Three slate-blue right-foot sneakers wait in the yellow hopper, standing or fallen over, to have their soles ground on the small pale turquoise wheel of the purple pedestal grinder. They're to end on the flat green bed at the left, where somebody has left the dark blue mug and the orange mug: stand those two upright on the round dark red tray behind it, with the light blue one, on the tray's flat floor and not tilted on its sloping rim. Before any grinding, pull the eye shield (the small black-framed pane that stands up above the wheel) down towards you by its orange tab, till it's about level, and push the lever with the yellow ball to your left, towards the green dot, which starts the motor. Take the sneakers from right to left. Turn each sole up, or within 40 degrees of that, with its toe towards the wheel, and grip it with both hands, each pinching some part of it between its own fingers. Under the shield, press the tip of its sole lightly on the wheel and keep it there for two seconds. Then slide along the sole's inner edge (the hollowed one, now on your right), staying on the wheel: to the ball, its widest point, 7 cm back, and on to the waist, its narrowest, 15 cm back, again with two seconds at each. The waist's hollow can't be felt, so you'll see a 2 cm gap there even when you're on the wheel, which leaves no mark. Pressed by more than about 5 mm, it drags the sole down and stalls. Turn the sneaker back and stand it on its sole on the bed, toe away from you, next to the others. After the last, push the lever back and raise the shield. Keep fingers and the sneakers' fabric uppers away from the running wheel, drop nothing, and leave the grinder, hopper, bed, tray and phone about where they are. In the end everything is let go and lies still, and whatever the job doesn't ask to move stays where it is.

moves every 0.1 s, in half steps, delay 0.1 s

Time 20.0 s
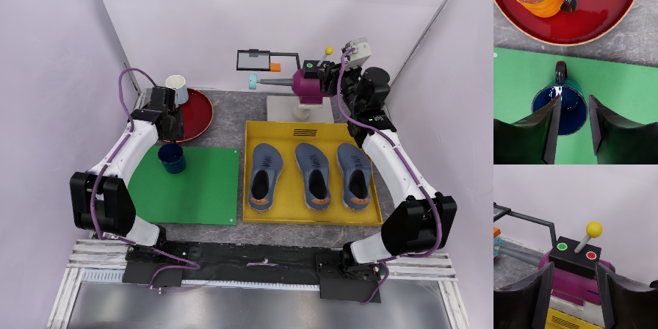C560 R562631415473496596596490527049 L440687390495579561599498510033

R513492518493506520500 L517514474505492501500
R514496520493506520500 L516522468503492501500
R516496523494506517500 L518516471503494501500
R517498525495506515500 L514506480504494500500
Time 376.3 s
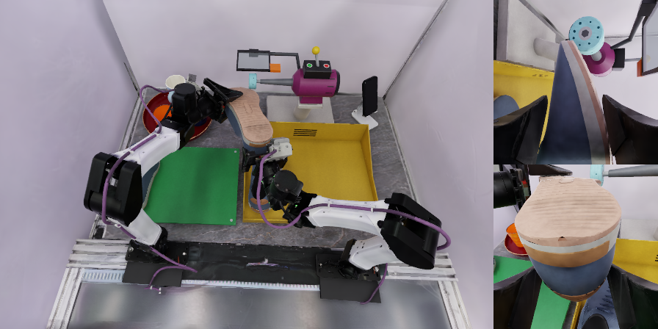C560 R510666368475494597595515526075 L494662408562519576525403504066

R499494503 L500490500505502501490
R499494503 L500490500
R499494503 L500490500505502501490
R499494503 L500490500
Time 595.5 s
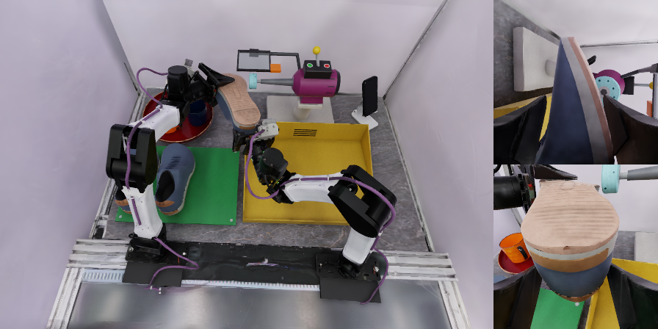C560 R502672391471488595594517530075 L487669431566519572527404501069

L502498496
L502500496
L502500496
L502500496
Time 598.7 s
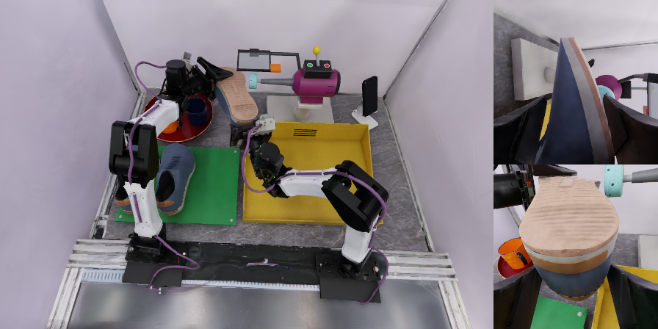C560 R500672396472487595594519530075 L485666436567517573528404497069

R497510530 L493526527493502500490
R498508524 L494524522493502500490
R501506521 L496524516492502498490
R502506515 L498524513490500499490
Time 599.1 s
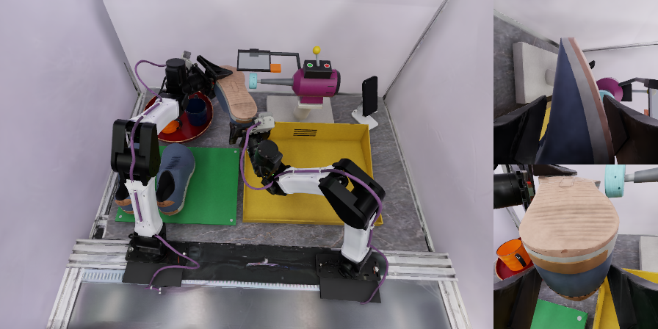C560 R499673398472487595594519530075 L485667438567517572528404496069

R502506515 L497522511490500499490
R502506515 L497522511492500498490
R502506515 L497522511492500498490
R503506512 L497524511490500499490
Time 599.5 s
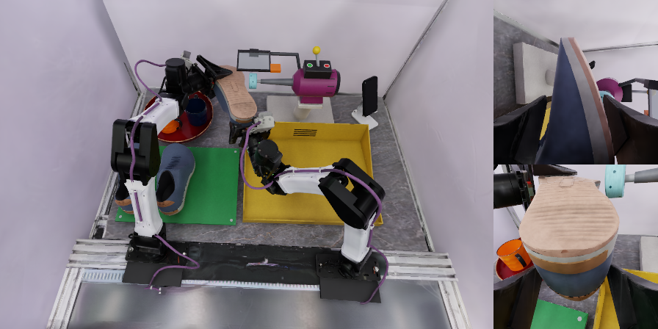C560 R499673398472487595594519530075 L485667439567517573528404496069

R503506512 L499524510490502499490
R502508511 L499526510490502499490
R503508510 L501528509490502499490
R502510508 L501532509488502500490
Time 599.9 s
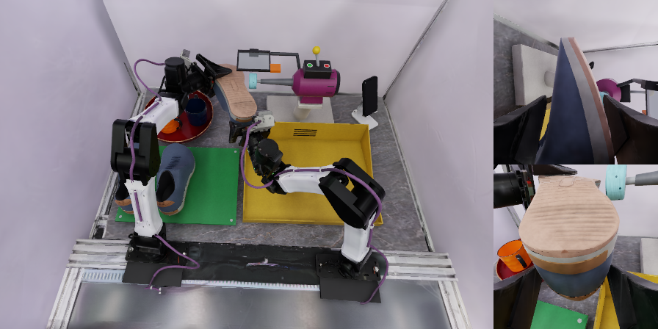C560 R499672399471487595593519531075 L484666439567516573528404495068

R504512507 L500532507488502500490
R504510507 L501534506488502500490
R504512507 L501534506488502500490
R504512507 L501534506488502500490
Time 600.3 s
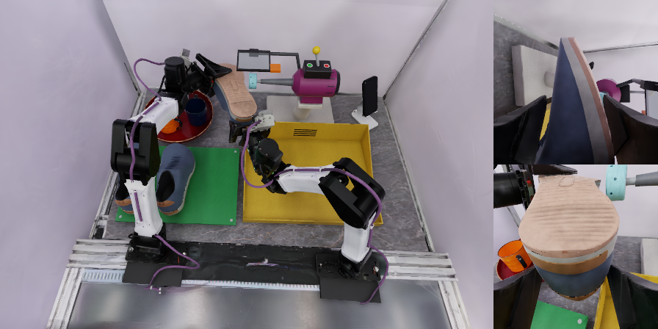C560 R499672399471487595593519531075 L484665439567515573528404495068

R504512507 L501534506487502498490
R504512507 L501536506487502498490
R503512505 L501534506487502498490
R504510507 L501536506487502498490
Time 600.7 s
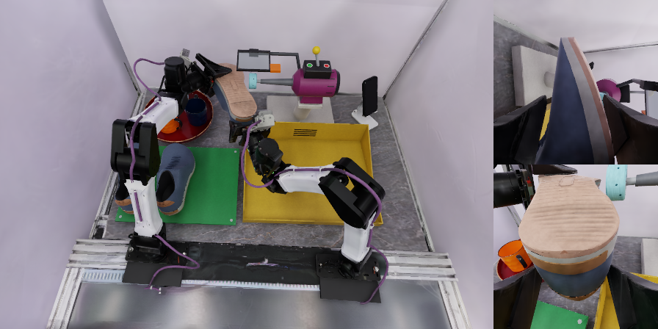C560 R499672399471487595593519531075 L484665439567515573528404495068

R503510505 L501536506486502499490
R505510504 L501536506486502499490
R505510504 L503536505486502499490
R505510504 L503536505486502499490
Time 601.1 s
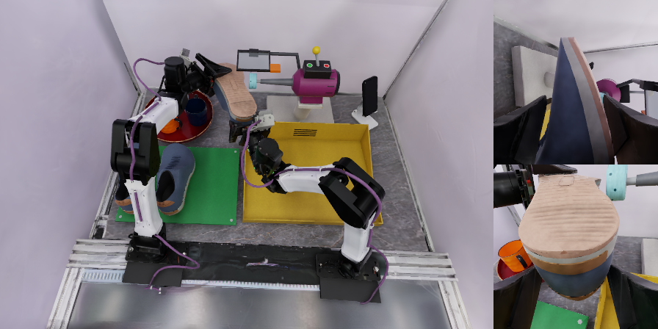C560 R499672399471487595593519531075 L484665439567515573528404494068

R505510504 L503536505486502499490
R505510504 L503536505486502499490
R505510504 L503536505486502499490
R505510504 L503536505486502499490
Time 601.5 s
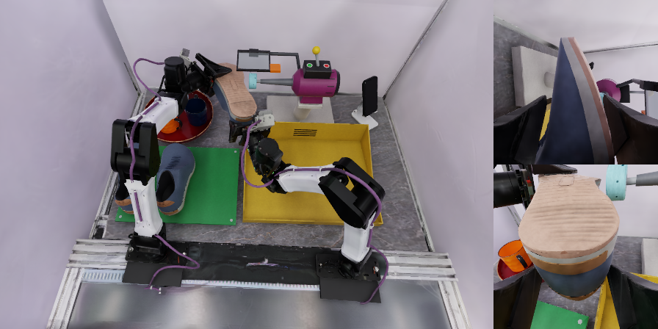C560 R499672399471487595593519532075 L484665439566515573528404494068

R505510504 L503536505486502499490
R505510504 L503536505486502499490
R505510504 L503536505486502499490
R505510504 L503536505486502499490
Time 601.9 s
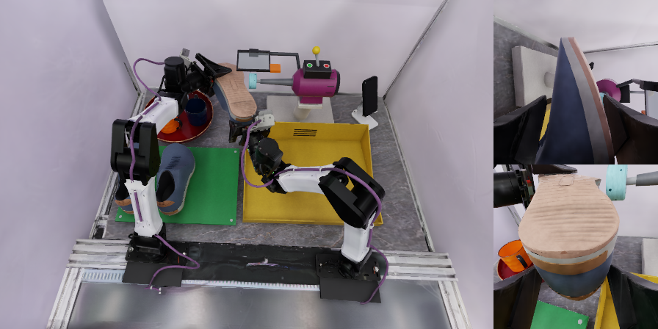C560 R499672399471487595593519532075 L484665439566515573528404494068

R505510504 L503536505486502499490
R505510504 L503536505486502499490
R505510504 L503536505486502499490
R505510504 L503536505486502499490
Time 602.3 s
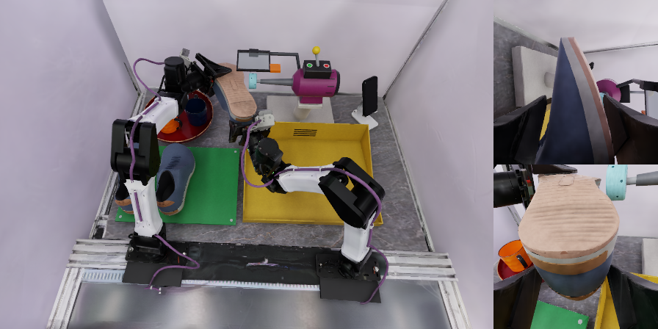C560 R498672399471487595593519532075 L484665439566515573528404494068

R505510504 L503536505486502499490
R505510504 L503536505486502499490
R505510504 L503536505486502499490
R505510504 L503536505486502499490
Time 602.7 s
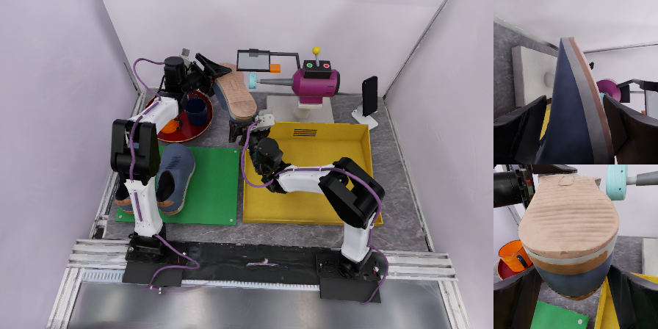C560 R498672399470487595593519532075 L484665439566515573528404494068

R505510504 L503536505486502499490
R505510504 L503536505486502499490
R505510504 L503536505486502499490
R505510504 L503536505486502499490
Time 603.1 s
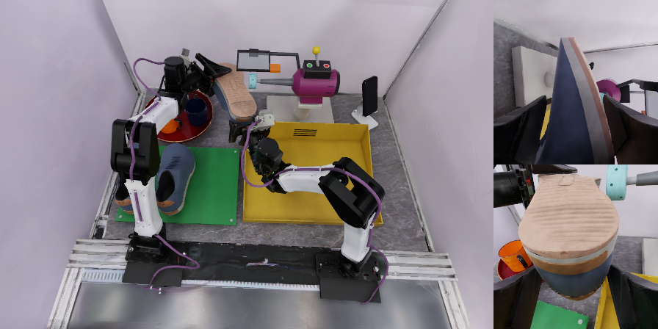C560 R498672399470487595593519532075 L484665439566515573528404494068

R505510504 L503536505486502499490
R505510504 L503536505486502499490
R505510504 L503536505486502499490
R505510504 L503536505486502499490
R505510504 L503536505486502499490
R505510504 L503538505486502499490
R497516502 L494542501486502499490
R490520499 L488546500486502499490
R485522498 L483552499486502499490
R486522496 L484554496483502499490
R484524493495502496490 L483560494480502498490
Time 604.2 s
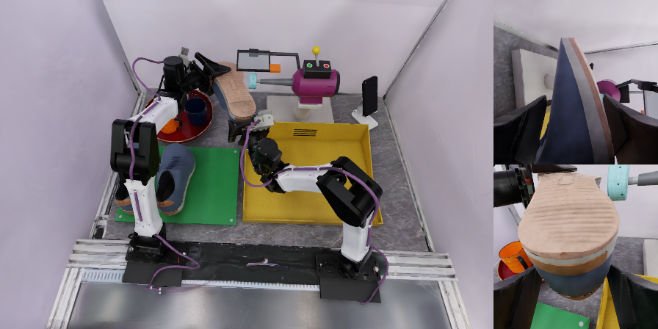C560 R498673400471486595593519532075 L483664440566514574528404492068

R482526490495502496490 L481562491480504498490
R481526488495502496490 L478564490480504498490
R478526487497502495490 L475564489480502498490
R481524488 L478560490480502498490
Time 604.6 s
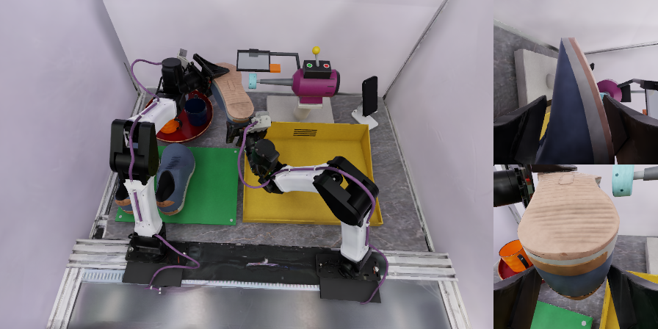C560 R496674400471487595593519531075 L482666440566514574528404492068

R485518490 L482554490481502500490
R490514492 L486548492481502500490
R493512492 L488546491481502500490
R493512492 L488548491481502500490
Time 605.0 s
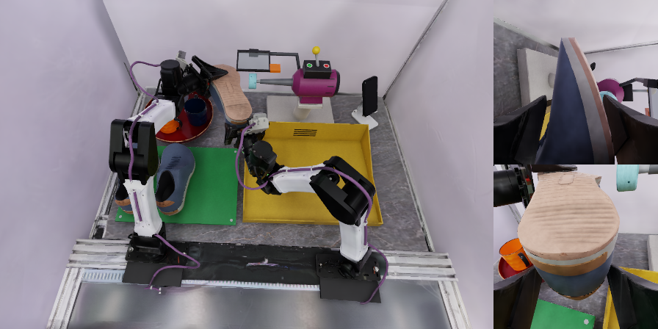C560 R495675399471487595593519531075 L481667439566514573528404492068

R493512492 L488548491481502500490
R493512492 L488548491481502500490
R493512492 L488546491481502500490
R493512492 L488548491481502500490
